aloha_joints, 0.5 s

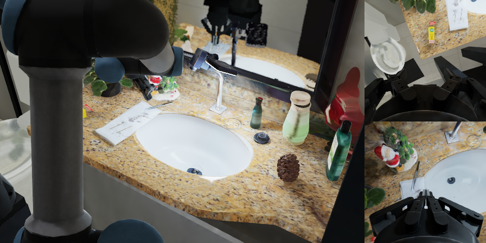R joints -151 -62 101 -142 -104 45, 532 132 98, 30 -11 -95, -31 -95 1, 2. L joints -177 -114 123 -99 -90 22, 305 402 260, -1 0 -100, -32 -95 0, 85. Camera -305 -554 852, 65 43 -62, 55 -83 0
[-3.084, -1.990, 2.149, -1.726, -1.571, 0.386, 1.00, -2.633, -1.084, 1.771, -2.473, -1.817, 0.791, 0.02]

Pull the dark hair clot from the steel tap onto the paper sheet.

[-3.084, -1.990, 2.149, -1.726, -1.570, 0.386, 1.00, -2.608, -0.953, 1.662, -2.327, -1.623, 0.814, 0.00]
